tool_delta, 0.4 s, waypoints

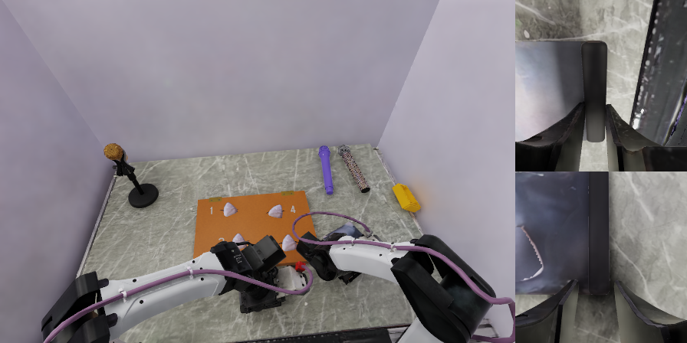R 260 782 315, 69 60 41, 49 3 -87, 34. L -15 724 192, 36 93 -5, 14 -11 -98, 20. Camera 808, -2 75 67, 100 3 0

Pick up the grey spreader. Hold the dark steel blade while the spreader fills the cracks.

R541532483490506488501 L489499536506503506480
